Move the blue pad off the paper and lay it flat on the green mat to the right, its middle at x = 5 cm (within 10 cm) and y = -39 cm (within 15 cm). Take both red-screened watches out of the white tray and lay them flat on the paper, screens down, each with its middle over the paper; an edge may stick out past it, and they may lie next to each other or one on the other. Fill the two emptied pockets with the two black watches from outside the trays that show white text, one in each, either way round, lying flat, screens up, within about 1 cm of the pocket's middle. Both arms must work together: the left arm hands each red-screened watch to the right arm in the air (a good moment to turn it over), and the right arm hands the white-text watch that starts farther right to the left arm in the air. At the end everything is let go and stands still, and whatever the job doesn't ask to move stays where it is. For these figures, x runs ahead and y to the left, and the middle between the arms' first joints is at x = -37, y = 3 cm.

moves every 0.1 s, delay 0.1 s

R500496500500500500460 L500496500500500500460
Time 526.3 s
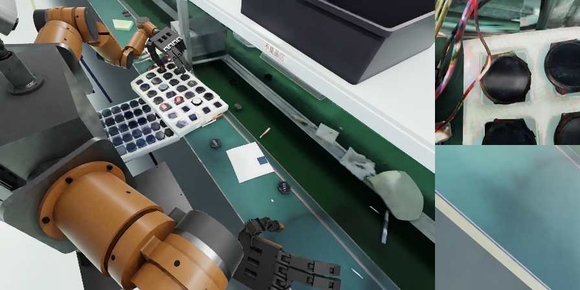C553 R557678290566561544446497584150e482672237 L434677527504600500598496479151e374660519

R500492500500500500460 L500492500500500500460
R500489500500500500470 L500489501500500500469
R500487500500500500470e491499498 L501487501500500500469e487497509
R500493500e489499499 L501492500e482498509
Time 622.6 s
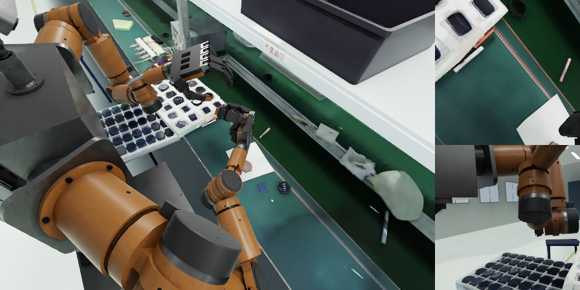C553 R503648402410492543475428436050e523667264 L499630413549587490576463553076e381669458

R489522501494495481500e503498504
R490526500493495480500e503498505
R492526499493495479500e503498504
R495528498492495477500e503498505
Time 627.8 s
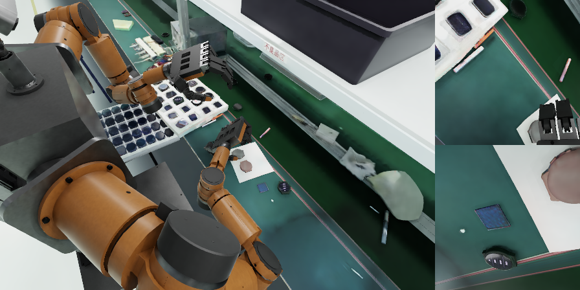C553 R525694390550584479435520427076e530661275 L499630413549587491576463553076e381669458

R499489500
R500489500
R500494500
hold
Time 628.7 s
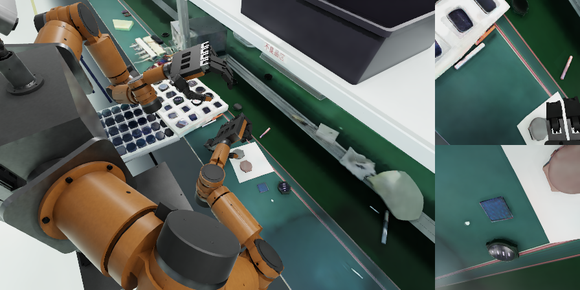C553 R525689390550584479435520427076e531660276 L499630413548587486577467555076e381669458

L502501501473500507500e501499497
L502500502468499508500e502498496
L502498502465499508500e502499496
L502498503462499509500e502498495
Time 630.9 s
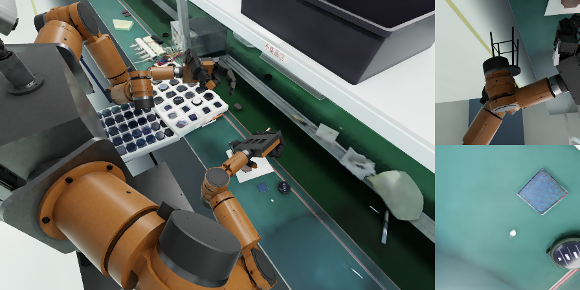C553 R552691372523593472404517476076e526664270 L501630418536519409568561540076e382667454

R539505445511532503500e488508487
R528503455509525501500e490506490
R515503473505514500500e494503494
R505502491501505500500e498501498
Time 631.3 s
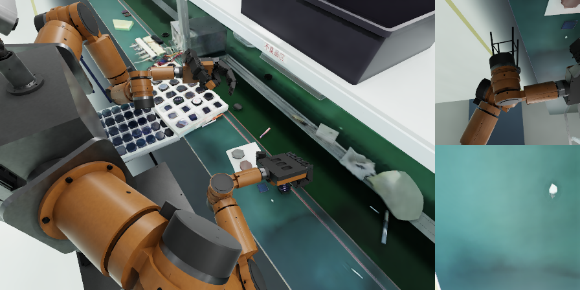C553 R567693351509598480403513521076e521667265 L501630418536519409568561540076e382667454

hold
hold
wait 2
R500504500
R500509500
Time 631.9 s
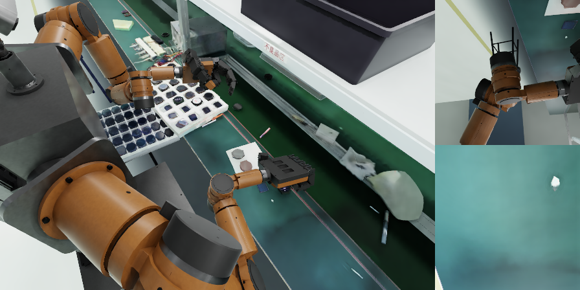C553 R568694349508598480404513524076e521668265 L501630418536519409568561540076e382667454

R500511499
R500511499
R500509500
R500507500
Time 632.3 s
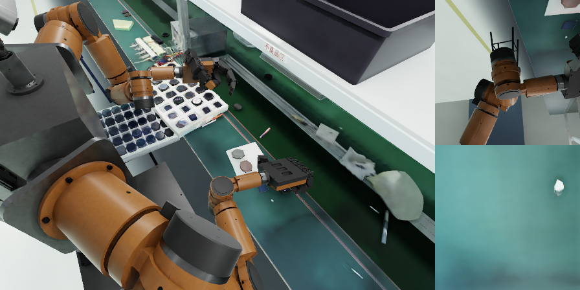C553 R568698349508598480404513524076e520668264 L501630418536519409568561540076e382667454

R499505500
R499503500
R502502499500500500488
R504502499500500500488
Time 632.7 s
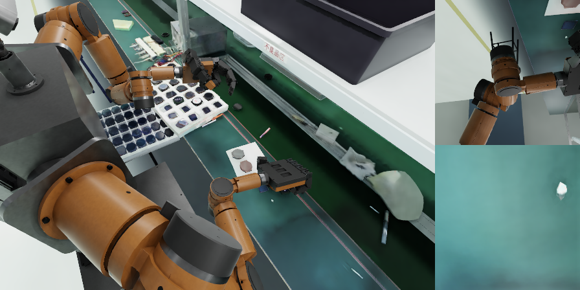C553 R568700349508598480404513524070e520668264 L501630418536519409568561540076e382667454

R504502498500500500494
R504502498500500500495
R502502499
hold
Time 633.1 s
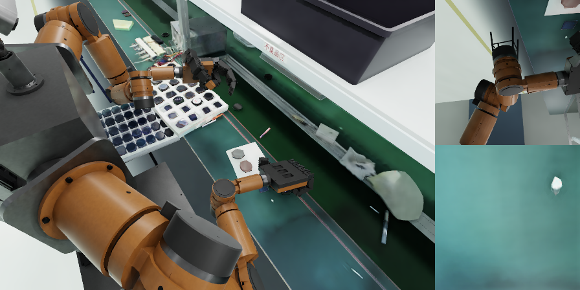C553 R570701349508598480404513524057e521668263 L501630418536519409568561540076e382667454

R500501500500500500493
R500501500500500500493
hold
hold
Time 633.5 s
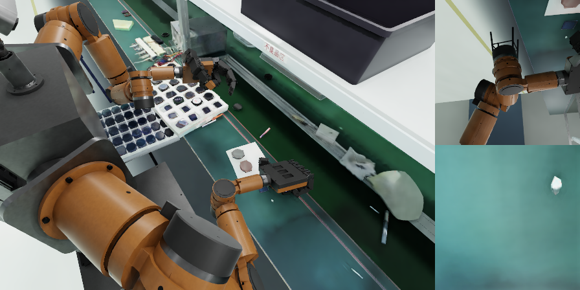C553 R570701349508598480404513524050e521668263 L501630418536519409568561540076e382667454

R500499500
R500497500
R500492500
R500488500
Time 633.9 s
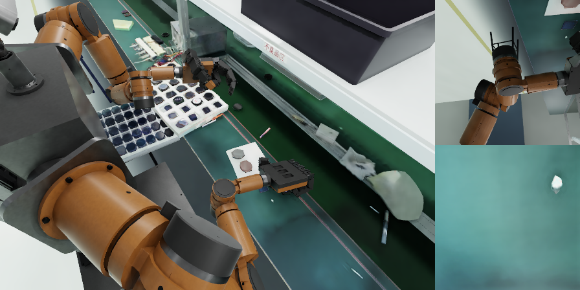C553 R570700349508598480404513524050e521668263 L501630418536519409568561540076e382667454

R500487500
R500486501
R500486501
R500491501
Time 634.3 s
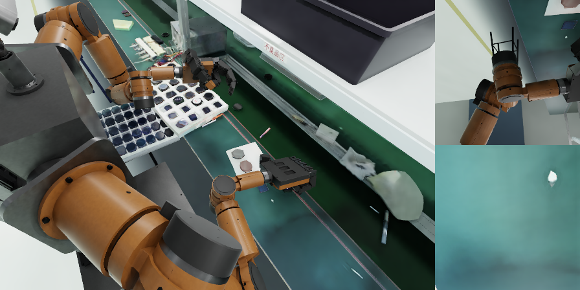C553 R570694349508598480404513524050e521667264 L501630418536519409568561540076e382667454

R500491501
R500488500
R500486500
R500486500
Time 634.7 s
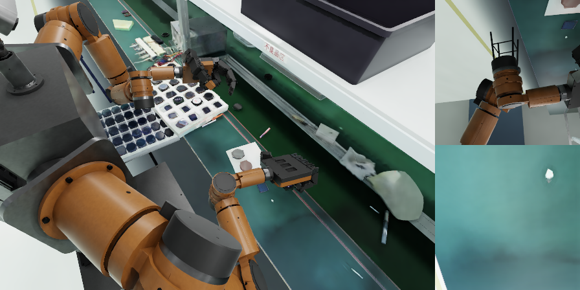C553 R570690348508598480404513524050e522667265 L501630418536519409568561540076e382667454

R500487501
R500487501
R500487501
R500486501
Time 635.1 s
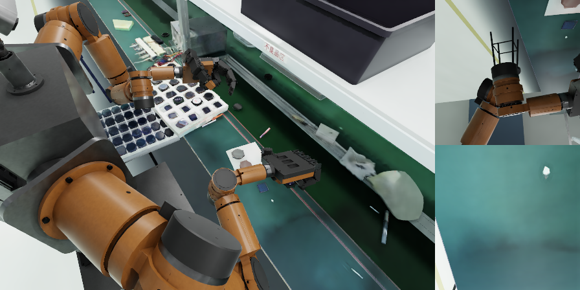C553 R570684349508598480404513524050e523666267 L501630418536519409568561540076e382667454

R500486500
R500486500
R500488501
R500488501
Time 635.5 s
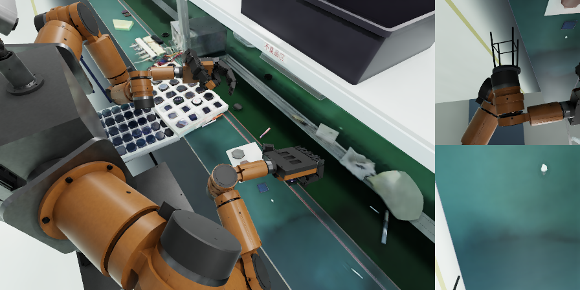C553 R570678348508598480404513524050e524666269 L501630418536519409568561540076e382667454

R500487500
R500486501
R500486501
R500486501
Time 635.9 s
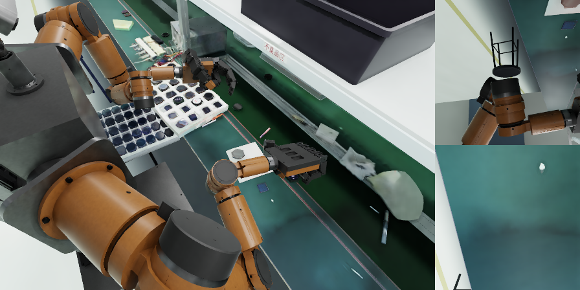C553 R570673348508598480404513524050e525665271 L501630418536519409568561540076e382667454

R500488501
R500494501
hold
hold
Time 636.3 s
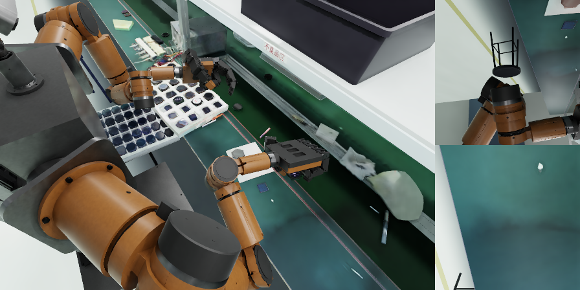C553 R570669349508598480404513524050e526664273 L501630418536519409568561540076e382667454

hold
R500500501e500500499
R498502505502499501500e500500499
R496504510504497502500e500501498
R494506515505496503500e499501498
R491507519507496505500e498501499
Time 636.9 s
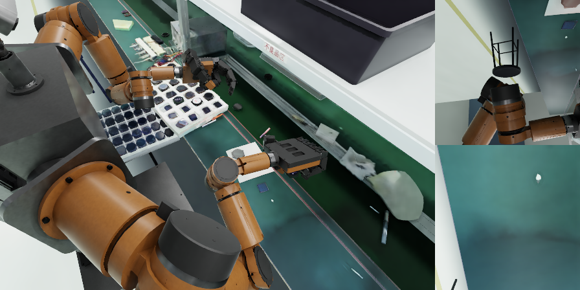C553 R568670352506599485403509521050e525664273 L501630418536519409568561540076e382667454

R487508523509496507500e497502499
R484510527510495508500e497502499
R481510530511494509500e497502497
R478510532513493511500e497502497
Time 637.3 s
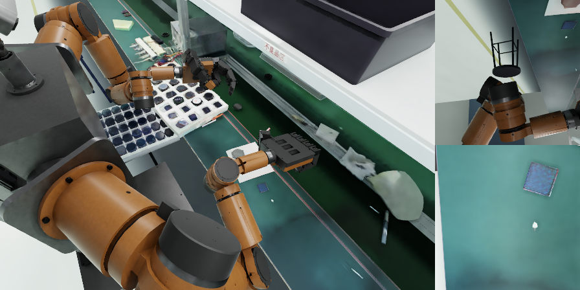C553 R562674364495600500401495514050e524665273 L501630418536519409568561540076e382667454

R474510533513493512500e496503496
R470509533514493514500e496503497
R466507534515493516500e496503496
R464506532515494518500e496503497
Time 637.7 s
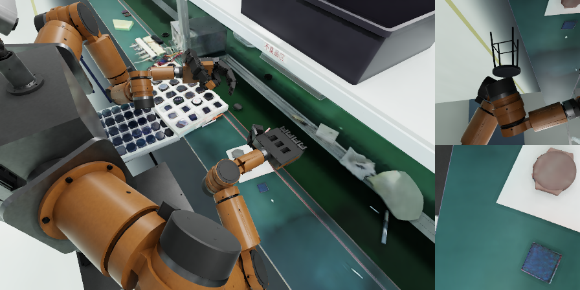C553 R548677379472594521404472499050e523666271 L501630418536519409568561540076e382667454

R460502532516494520500e495503497
R459499529515494521500e495503497
R458496527515494523500e495503496
R458492524516494525500e495503495
